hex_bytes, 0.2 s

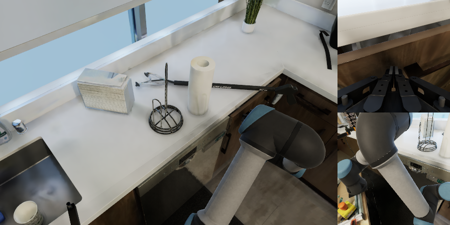R 414 1048 873, -24 58 78, 96 0 29, 1. Camera 1128, 0 76 65, 100 0 0

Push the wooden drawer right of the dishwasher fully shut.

8497C486A800800800FEF
